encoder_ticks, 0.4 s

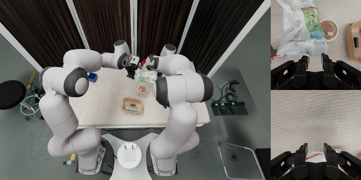R joints 19 13 -18 -128 14 141 43, 548 -233 144, 2 8 -100, -99 14 -1, 36. L joints 15 24 -41 -117 -1 137 39, 534 -32 164, -9 -27 -96, -96 28 1, 27. Camera -129 -46 1130, 48 0 -87, 1 -100 1
2264,2195,1841,589,2208,3653,2538,36,2224,2324,1584,722,2038,3601,2494,27

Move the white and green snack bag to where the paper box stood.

2212,2205,1824,594,2211,3639,2451,36,2108,2431,1611,832,2076,3625,2398,27
